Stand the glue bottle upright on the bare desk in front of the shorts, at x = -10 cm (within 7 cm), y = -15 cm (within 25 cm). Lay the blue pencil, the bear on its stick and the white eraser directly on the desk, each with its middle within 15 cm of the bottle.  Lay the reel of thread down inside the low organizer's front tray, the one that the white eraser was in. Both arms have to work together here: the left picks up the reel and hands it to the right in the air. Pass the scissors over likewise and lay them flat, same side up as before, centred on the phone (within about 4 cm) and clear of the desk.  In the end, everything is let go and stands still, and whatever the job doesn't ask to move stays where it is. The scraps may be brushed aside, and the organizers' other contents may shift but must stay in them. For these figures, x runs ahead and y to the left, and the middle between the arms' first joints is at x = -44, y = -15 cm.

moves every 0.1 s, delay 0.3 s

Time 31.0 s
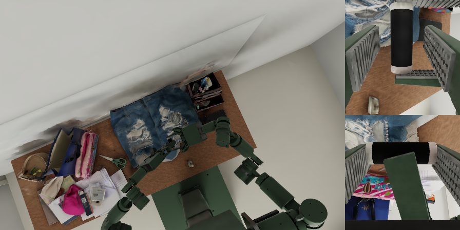C585 R497823241435571473539500408061e598800220 L499823242552568551565429527042e424806143

L495493495
L496495497
L497496497
L496494496
L496495497
L496496497
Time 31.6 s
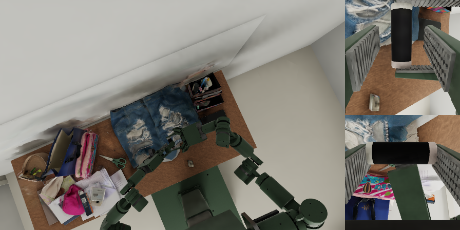C585 R497823241435571473539500408061e598800220 L497820240553568551566430527042e422805143

L496495497
L496495497
L498497498
R501497501 L497496499500500500515
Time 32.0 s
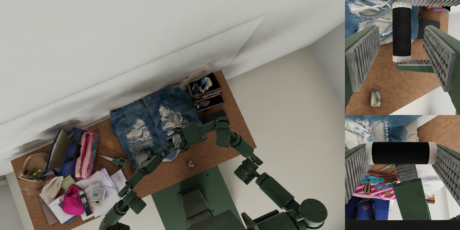C585 R497823241435571473539500408061e598800220 L495819239553568551566430527042e421805143

R502493501 L495493498500500500515
R503491501 L495492498500500500511
R503491501 L495492499
R502492502 L495492499
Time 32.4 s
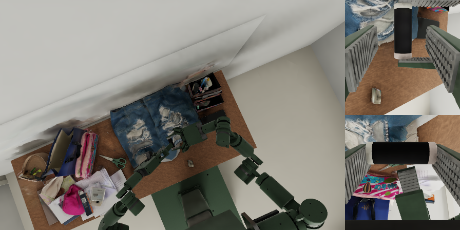C585 R498821241435571472539500408061e598800221 L494817238553568551566430527054e420804143

R502492502 L495492498
R502495501 L497496499
hold
hold
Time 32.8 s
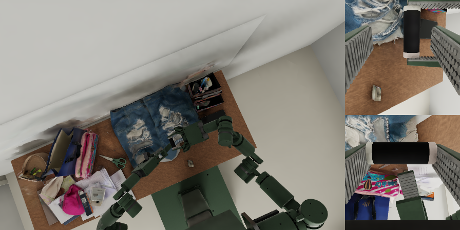C585 R499818241435571472539500408061e598799222 L492813237553568551566430527055e419803144

hold
R500502502499501499500e500500500
R503508509498505496500e499499501
R508516518498510492500e499498501
R513522525497515488500e498497501
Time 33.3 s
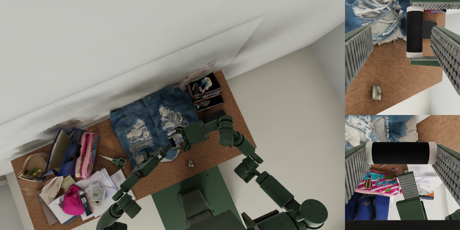C585 R499818242435571472539499408061e598798222 L492813237553568551566430527055e418803144

R517527531497519485500e497496502
R522530537497522484500e496495503
R529530541497526483500e496495503
R535529542498528482500e496494503
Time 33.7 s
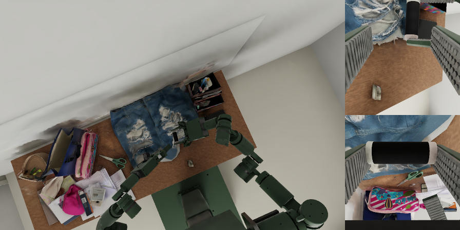C585 R506829255446583485510489401061e597797223 L492813237553568551566430527055e418803144

R541527543499530481500e495493503
R545522543501532482500e495493503
R547516542503531483500e496493503
R549511539505531484500e496493503
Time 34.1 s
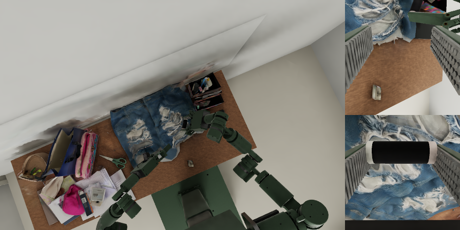C585 R521841272466594501468489406061e596795224 L492813237553568551566430527055e418803144

R549506536507530486500e496494502
R546501532507527487500e496494502
R542497527508525489500e496493503
R536494522508521491500e498496502
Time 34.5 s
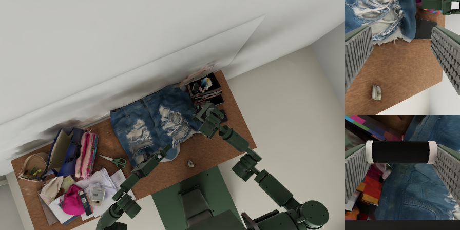C585 R542846290495598518426508433061e594792225 L492813237553568551566430527055e418803144

R530494517507517493500e498496502
R521494512506512495500e499498501
R512497506503506497500e499499500
R504499502e499500500
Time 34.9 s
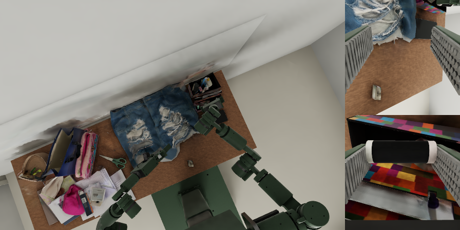C585 R560844300518594528410528465061e593789226 L492813237553568551566430527055e418803144

hold
hold
hold
hold
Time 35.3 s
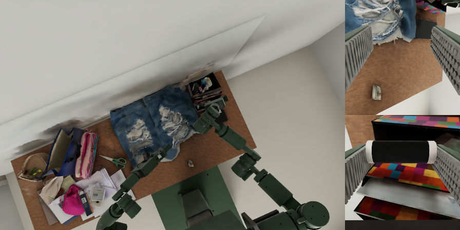C585 R562843302521593529410530469061e592789226 L492813237553568551566430527055e418803144

R501506500500500500490
R502511501
R502513501
R502513500
R503513500
R503513500
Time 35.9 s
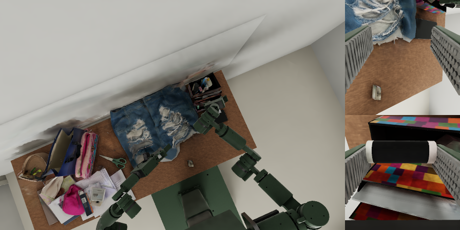C585 R562847302521593529410530469061e593791226 L492813237553568551566430527055e418803144

R502510500
R502507500
R501504500500501500514
R500503500500501500508
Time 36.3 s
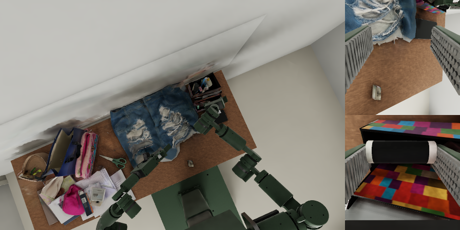C585 R563852302521593529410530469061e594793225 L492813237553568551566430527055e418803144

R500502500500500500505
R499500500
R499500499
R499500499
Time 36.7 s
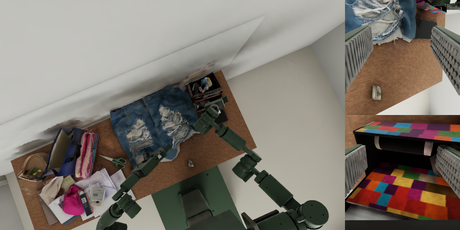C585 R563854302521593529409530470068e594793224 L492813237553568551566430527055e418803144

R499498500
R498496499
R497491499
R497488499
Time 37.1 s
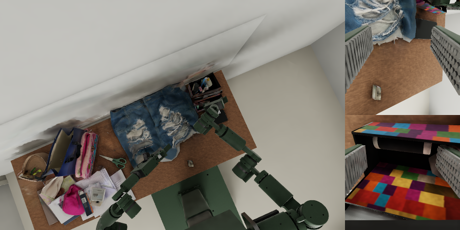C585 R563853302521593529409530470068e594793224 L492813237553568551566430527055e418803144

R497487499
R497487499
R497487499
R497487499
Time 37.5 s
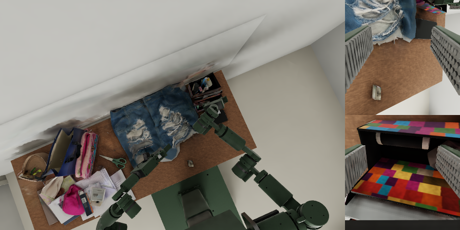C585 R562849301521593529409530470068e593791225 L492813237553568551566430527055e418803144

R496487500503498500500
R495488500505498500500
R495489499506498500500
R495488500508497499500
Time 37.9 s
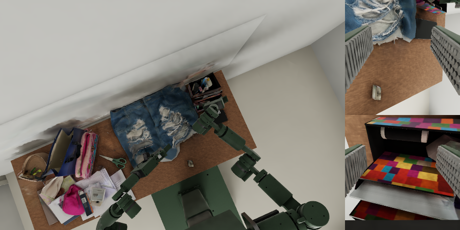C585 R561843301521593531410530469068e592790225 L492813237553568551566430527055e418803144

R495488500508497499500
R495488499508497500500
R495489499508497499500
R495489499508497499500
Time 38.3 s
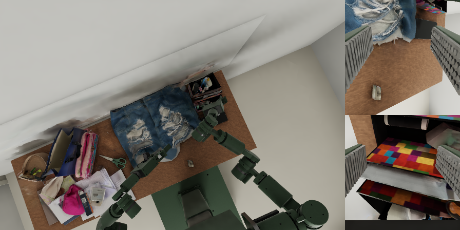C585 R559837301520588542411535470068e593794222 L492813237553568551566430527055e418803144

R495488500508497500500
R496489500508497499500
R495488499508497499500
R495488499508497500500
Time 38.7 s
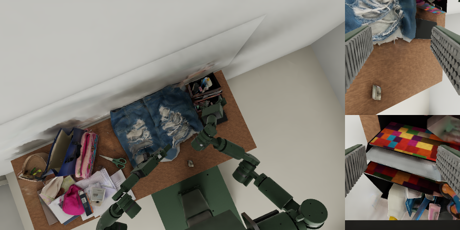C585 R556832301518582554413539470068e594798218 L492813237553568551566430527055e418803144

R497494500504498500500
hold
hold
hold
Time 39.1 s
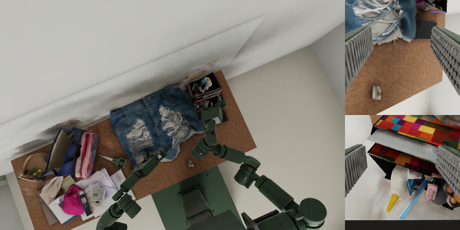C585 R555828301517576563414543471068e595801216 L492813237553568551566430527055e418803144

hold
R495500501503500499500e499501498
R479500503511499497500e497503492
R461500502519496497500e496506487
R449501496521492498500e496508484
R449502490518490499500e496507484
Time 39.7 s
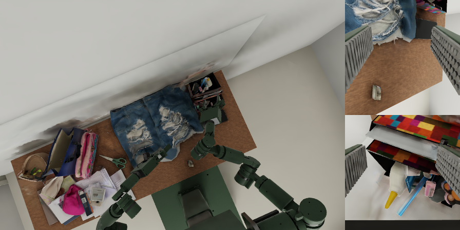C585 R550827302518570569415547474068e595802214 L492813237553568551566430527055e418803144

R465501490512493499500e497504489
R488501495505498499500e499501496
hold
hold
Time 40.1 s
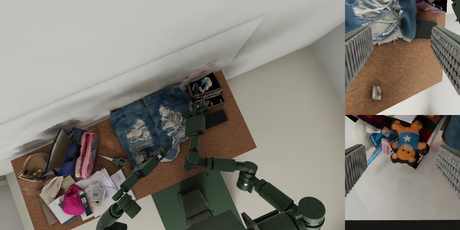C585 R530828299510549587419555478068e593804209 L492813237553568551566430527055e418803144

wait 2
R500503505500500500495
R501505509500499500495
R502505510500499500492
R502505510
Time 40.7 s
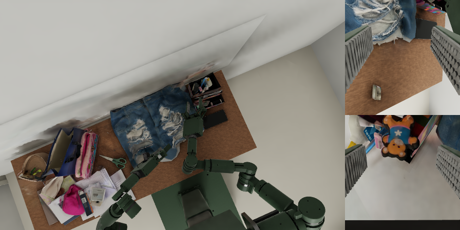C585 R530828300510548587419555479067e593804209 L492813237553568551566430527055e418803144

R502505510
R502505510
R501505509
R501504509499500501500
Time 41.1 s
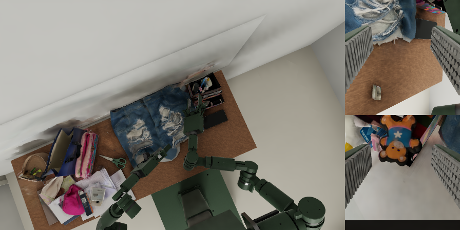C585 R531830304509548587420555478059e594804210 L492813237553568551566430527055e418803144

R501503508
R501503506
R501502503500500500495
R500500501500500500495
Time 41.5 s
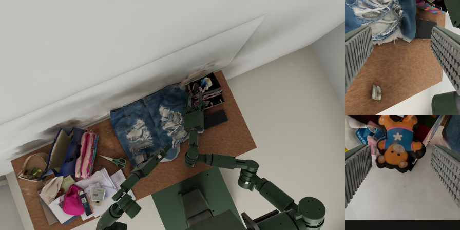C585 R531832308508549587419554477059e595803212 L492813237553568551566430527055e418803144

R500500500500500500491
R500500500500500500491
R500500500500500500491
R500500500500500500491
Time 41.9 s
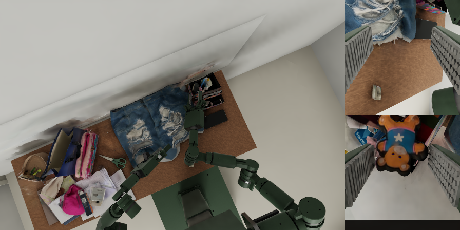C585 R531833309508549587419554477052e595803212 L492813237553568551566430527055e418803144

R500500500500500500495
R500500500500500500495
R500495500500500500495
R500489500500500500505
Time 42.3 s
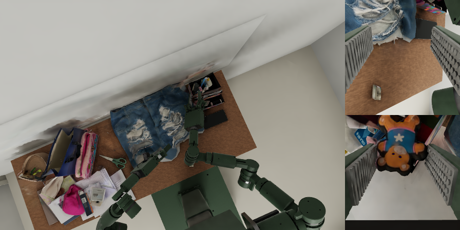C585 R531833309508549587419554477048e595803212 L492813237553568551566430527055e418803144

R499487500
R499487500
R500487500
R500487500
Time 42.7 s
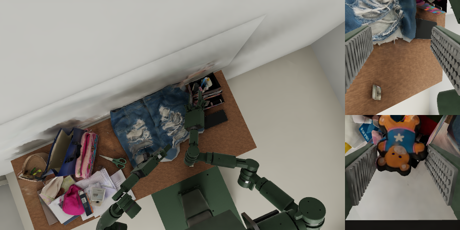C585 R531828309509549587419554477048e595802213 L492813237553568551566430527055e418803144

R499487500
R499487500
R500487500
R500487500
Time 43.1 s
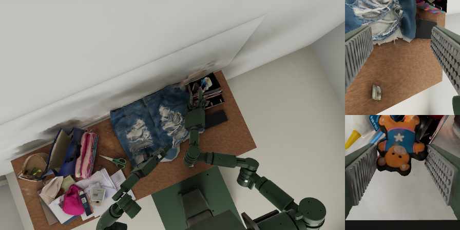C585 R531824309509549587419554477048e594801214 L492813237553568551566430527055e418803144

R499487500
R499487500
R500487500
R500487500
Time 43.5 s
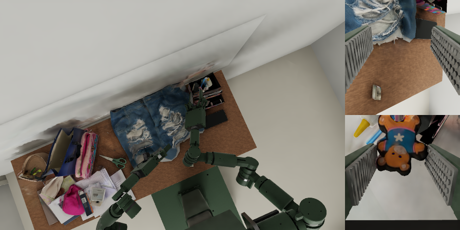C585 R531818309508549587419554477048e593799215 L492813237553568551566430527055e418803144

R499488500
R499487500
R500487500
R500487500
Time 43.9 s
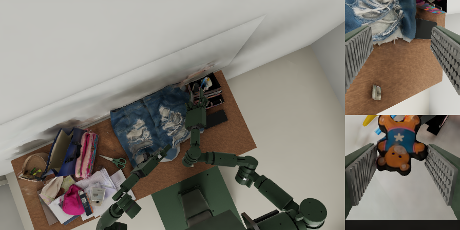C585 R531812309508549587419554477048e592797217 L492813237553568551566430527055e418803144

R500487500
R500487500
R500488498499501500500
R501489497497502501500
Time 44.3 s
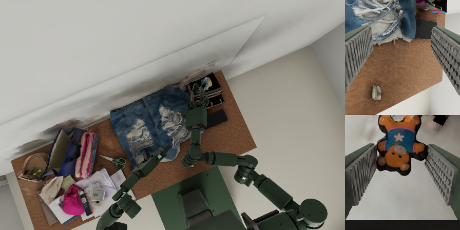C585 R531807309508549587419554477048e590795218 L492813237553568551566430527055e418803144

R502490495496503502500
R503491493495504503500
R503491492494504503500
R504490492494504503500
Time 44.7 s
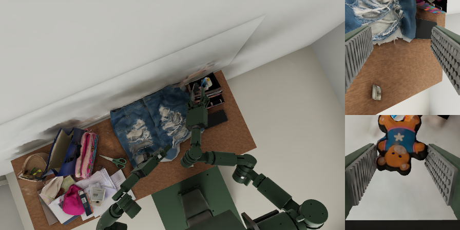C585 R532802307511552585418552478048e587791219 L492813237553568551566430527055e418803144

R503490492494505503500
R503491492494505503500e487487498
R503491492494504503500
R503491491494504503500
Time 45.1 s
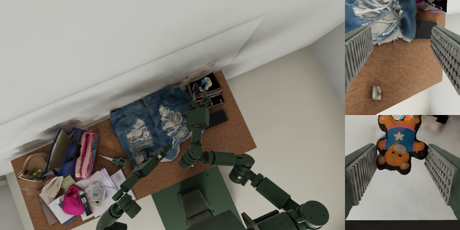C585 R534798304514561578414546479048e583786220 L492813237553568551566430527055e418803144

R502494496497503502500
hold
hold
hold
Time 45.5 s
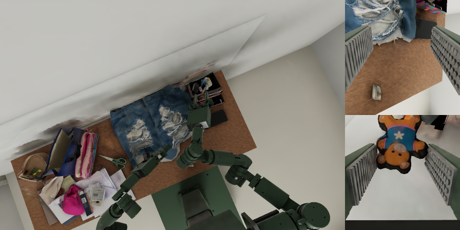C585 R536795301516567573411541481048e579781220 L492813237553568551566430527055e418803144

hold
R500501499499500501500e501500501
R500506497498501503500e503502502
R500511494497503507500e507504505
R500517490495504510500e511506507
R501521487493505511500e514507509
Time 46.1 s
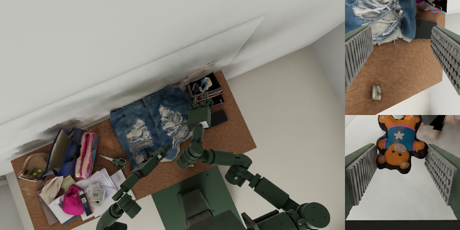C585 R535796300515568571410539482048e580781221 L492813237553568551566430527055e418803144

R502524482492505512500e517508510
R503526477491506512500e520510510
R506529472489507512500e522510511
R508529467488507511500e525511511
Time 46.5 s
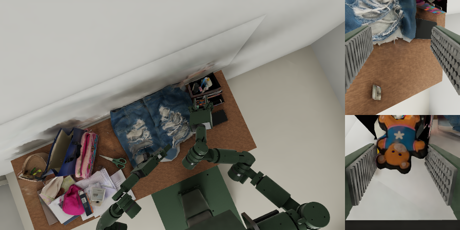C585 R535805294507577563403521486047e586784224 L492813237553568551566430527055e418803144

R511530462487507509500e526510510
R516530458487506506500e527510509
R521530455487506504500e528510508
R525529453487507502500e528510507
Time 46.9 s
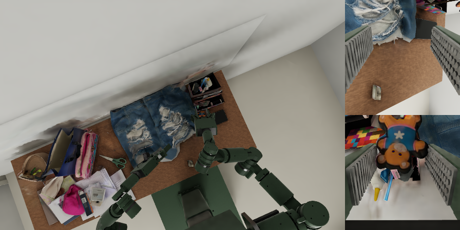C585 R538818279499588547400502495047e596789228 L492813237553568551566430527055e418803144

R530526453488506500500e527508506
R533524454489505498500e527508505
R534521456489504496500e524506503
R534517460491504495500e521505503
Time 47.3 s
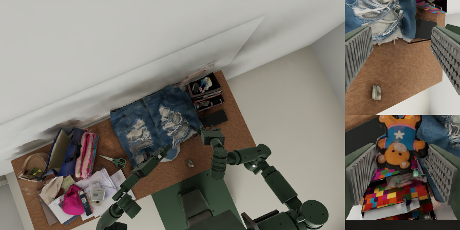C585 R549831258500596529400498505047e608793231 L492813237553568551566430527055e418803144

R532514466493504495500e519504502
R528510473494502496500e516503501
R522507480496501496500e512502501
R513504489498501498500e506501500
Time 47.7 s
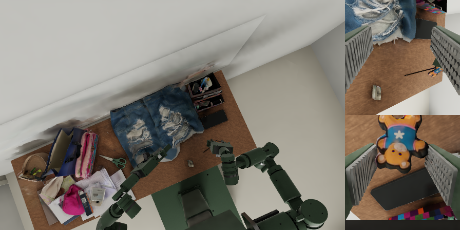C585 R564839240508599515401506512047e617795232 L492813237553568551566430527055e418803144

R504501496e502501500
hold
hold
hold
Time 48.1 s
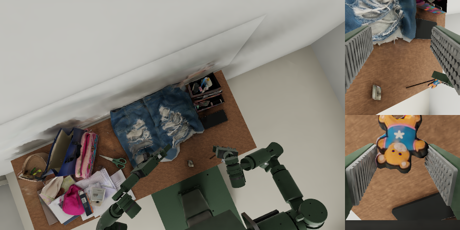C585 R569841235511599511401509513047e621796232 L492813237553568551566430527055e418803144

hold
R501505498495504502490
R502510496490508504490
R503511495489509505490
R503511495489509505490
R502511496489508505490
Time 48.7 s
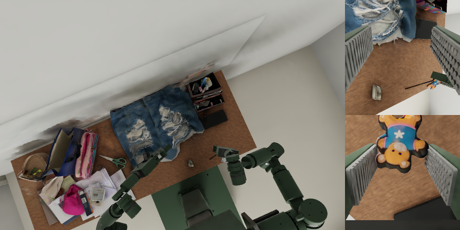C585 R570843234508600503402507519047e625798232 L492813237553568551566430527055e418803144

R502511495489508505490
R503511495488509505490
R502511496488509505490
R502511495489509505490
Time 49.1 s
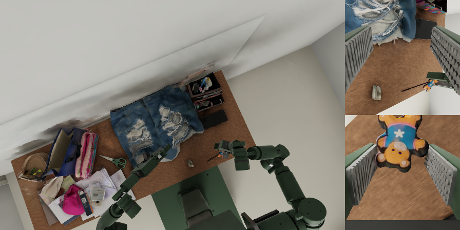C585 R570847231499599485405504531047e632801229 L492813237553568551566430527055e418803144

R503511495489509505490
R503511495489508505490
R502511495489508506490
R502511496490508505490
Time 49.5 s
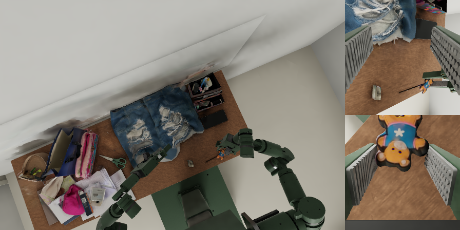C585 R571852229488594469410503543047e640805225 L492813237553568551566430527055e418803144

R503510496490508504490
R502508497493505503490
R501506499497502501490
R500505499
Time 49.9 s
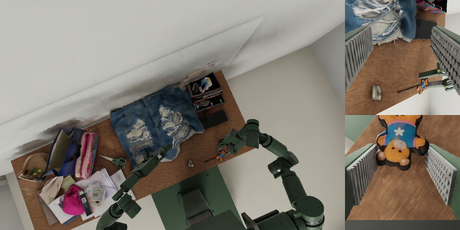C585 R572857228475586456416503554047e645808221 L492813237553568551566430527055e418803144

R500504499
R500502500500500500517
R500501500500500500517
R500501500500500500515
